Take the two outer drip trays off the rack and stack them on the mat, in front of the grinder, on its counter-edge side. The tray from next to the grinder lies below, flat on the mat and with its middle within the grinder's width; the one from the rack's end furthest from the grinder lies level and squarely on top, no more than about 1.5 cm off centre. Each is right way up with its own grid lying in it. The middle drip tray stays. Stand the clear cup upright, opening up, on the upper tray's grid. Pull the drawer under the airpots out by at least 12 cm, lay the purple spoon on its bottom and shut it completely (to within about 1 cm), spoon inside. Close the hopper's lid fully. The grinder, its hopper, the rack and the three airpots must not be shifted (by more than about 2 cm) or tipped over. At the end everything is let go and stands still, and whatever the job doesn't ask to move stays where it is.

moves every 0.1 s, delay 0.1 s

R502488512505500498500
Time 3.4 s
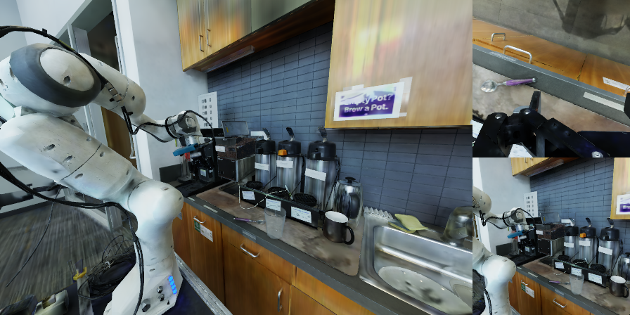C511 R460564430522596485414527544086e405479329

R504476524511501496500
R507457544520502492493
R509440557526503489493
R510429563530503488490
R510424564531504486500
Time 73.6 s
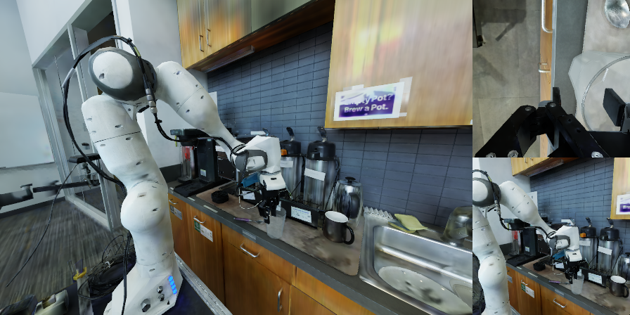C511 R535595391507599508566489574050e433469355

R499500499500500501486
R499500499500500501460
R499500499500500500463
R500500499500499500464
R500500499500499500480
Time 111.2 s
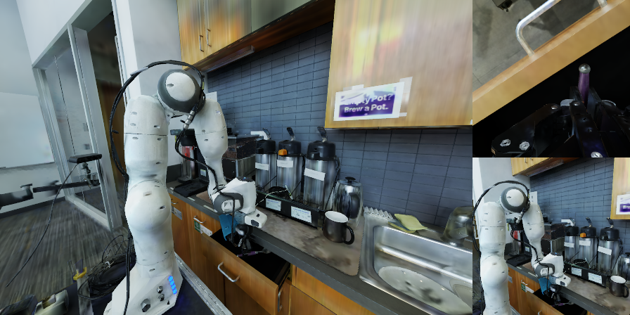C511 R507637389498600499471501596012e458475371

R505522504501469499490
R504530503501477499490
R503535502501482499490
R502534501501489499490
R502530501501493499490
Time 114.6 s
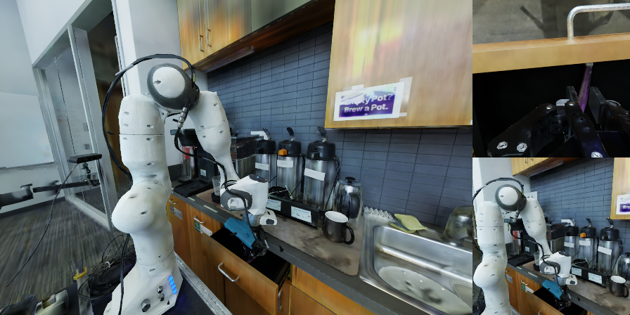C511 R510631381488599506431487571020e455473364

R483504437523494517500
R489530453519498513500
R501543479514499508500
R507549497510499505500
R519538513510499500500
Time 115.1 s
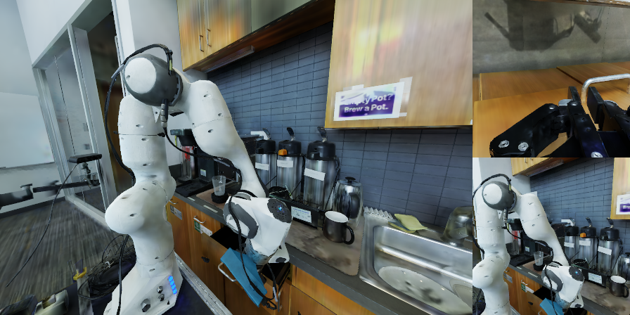C511 R502636358471591529431459560016e460475356

R528525522511500495500
R534513529514502491500
R537506531516503488500
R541505535519505485500
R545507538522506483500
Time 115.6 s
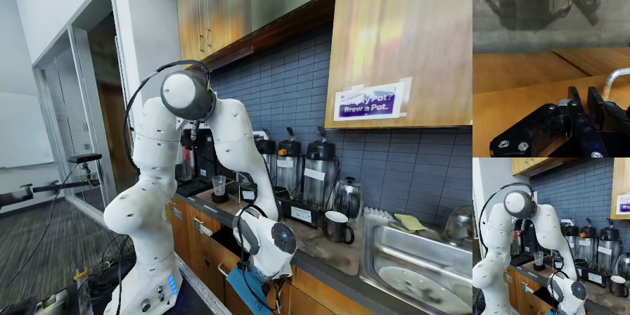C511 R507645364476589540428456554016e474482356

R500500500500500500500
R500500500
R500498496
R501496499
R502494500
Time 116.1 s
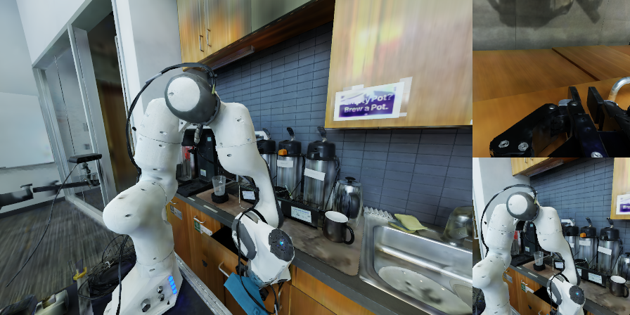C511 R506647364476588540428456554016e476483355

R502493501
R502493501
R503484501500501500500
R505474501
R509468504502501498500
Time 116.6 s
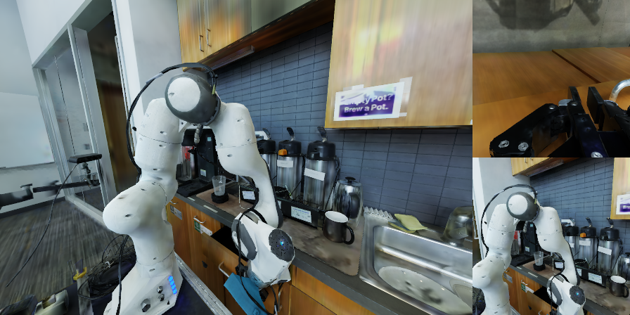C511 R505647363476589539428456554016e476483355

R512463510504501496500
R515469516505501495500
R516476520506500495500
R516485523507501496500
R518491527508501495500
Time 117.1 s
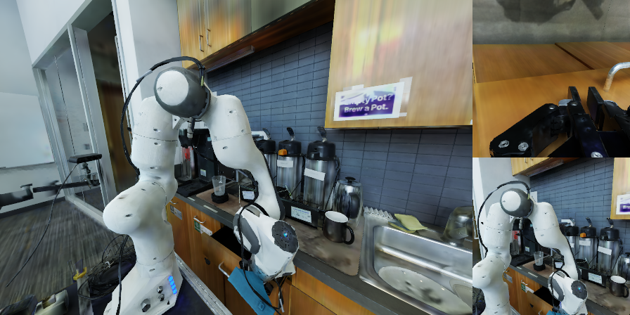C511 R510641364479589541427458554016e472480355

R525497534512503492500
R531502540515503490500
R536509543517504489500
R539514543519504489500
R541517542521505488500
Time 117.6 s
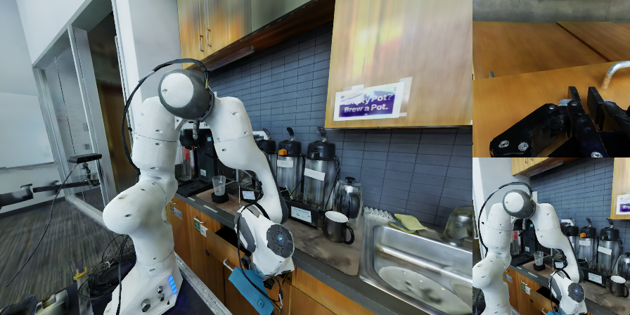C511 R515643372489585551425459552016e475482355

R542518541523505487500
R543517539524506486500
R542514536522506486500
R539510531519505488500
R536505528514504490500
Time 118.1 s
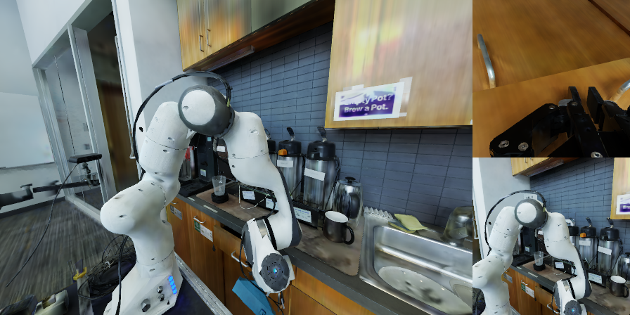C511 R521649381500574567422458547016e485490352

R534501526511503492500
R531496522508503493500
R530494522507503494500
R529493521506503494500
R528493520506503495500
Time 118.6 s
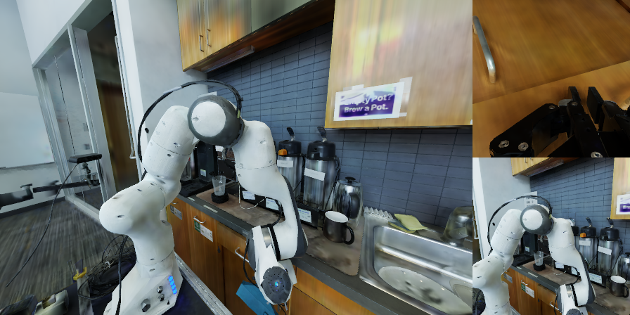C511 R526652386503569572421457545016e490495349

R528493520505503495500
R529493520505503495500
R529493521505503495500
R528493519505503495500
R526493517504503496500
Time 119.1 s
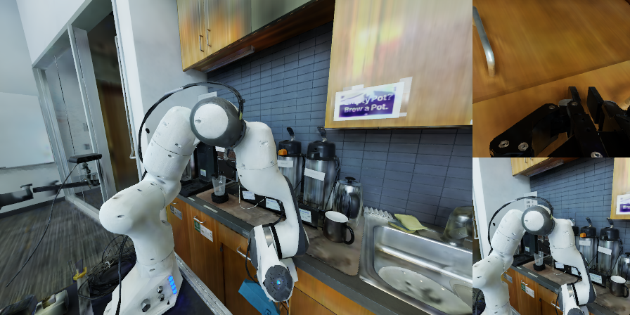C511 R528652388504568573421457544016e490495350

R524493516504503496500
R523493514504503496500
R522493514504503496500
R522493514504503496500
R520494513504502496500
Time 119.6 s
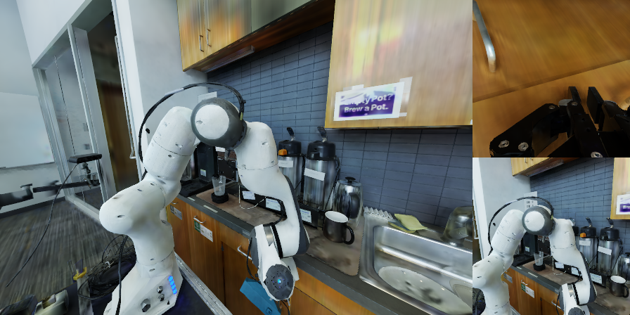C511 R530652389505568574421458545016e491496350

R516495510503501497500
R509497506
R500500500500500500500
hold
R499500499
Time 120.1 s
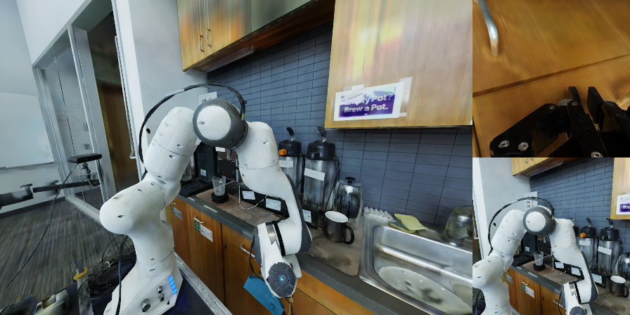C511 R533651391507566575421458545016e490494351

R499499499
R498499498
R497499498
R496499497
R496499497
R489492485495499503500
R481486473491498506500
R472473463485498510520
R463460457480497512520
R457448462478497512540
R454440469477497512540
R457445477480498509540
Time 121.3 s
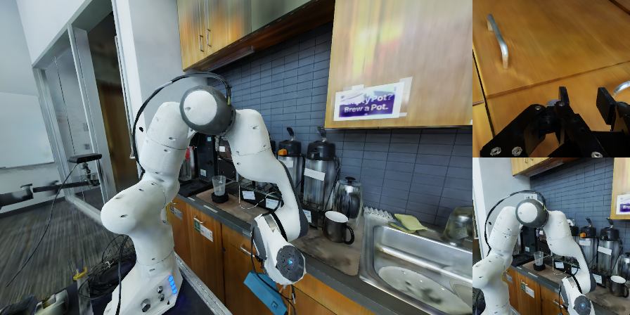C511 R528642381496578562425457550047e481487354

R461455481483498507539
R467472483489499504526
R472486483492499503514
R477496483494500502500
R480500484495500502500
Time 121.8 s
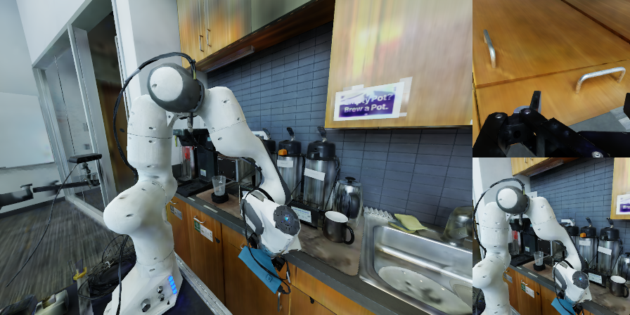C511 R523630380492584554427459554086e465477357

R482500485495499502500
R484500486496499502500
R486498489496499501500
R491496494
R495495498
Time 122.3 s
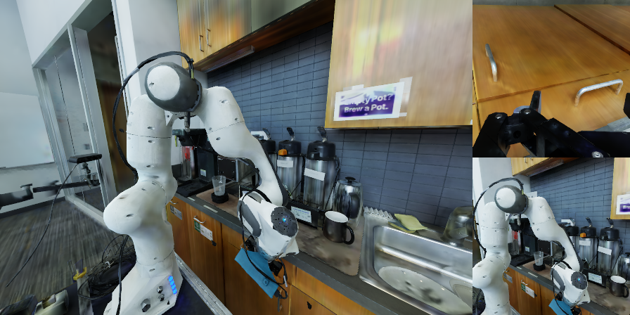C511 R519631376490586550427459555086e464476357

R498496500
R500498501
hold
R501502500
R501503499
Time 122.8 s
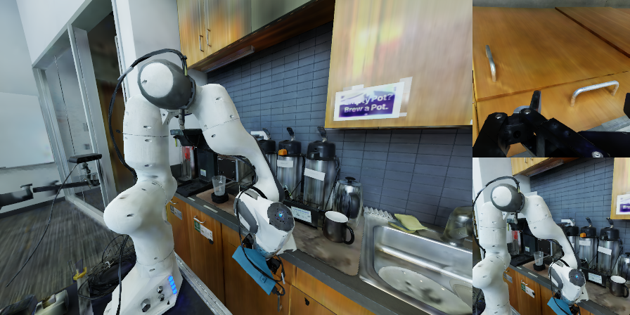C511 R518630376490586550427460555086e461475357

R501503499
R501503500
R501503500
R501503500
R501503500
R501503500
R501503500
R501503500
R501502500
R502502500
R503501500
R503500500
R503500500
R503500500
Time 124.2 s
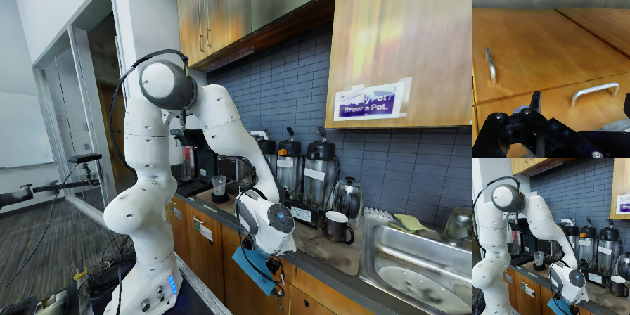C511 R518630376490586550427460555086e462475357

hold
hold
hold
hold
hold
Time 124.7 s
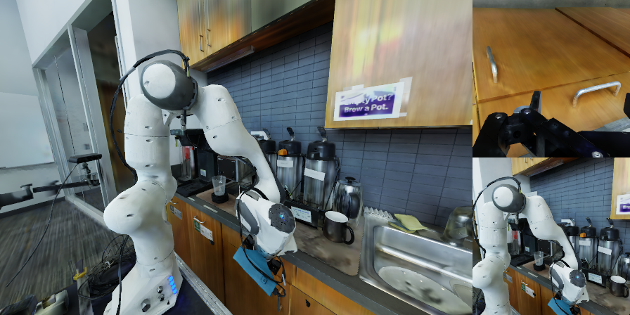C511 R519630376490586550427460555086e462476357

hold
hold
hold
hold
hold
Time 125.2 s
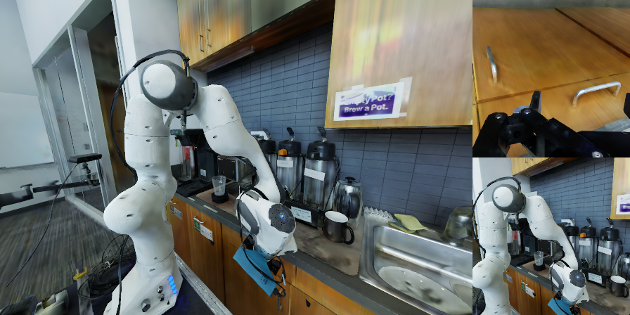C511 R519630376490586550427460555086e462476357

hold
hold
hold
hold
hold
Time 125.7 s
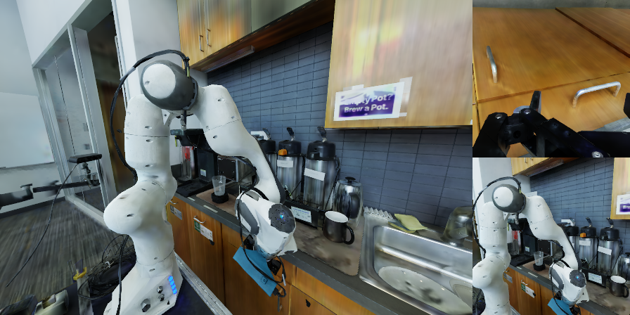C511 R519630376490586550427460555086e462476357

done
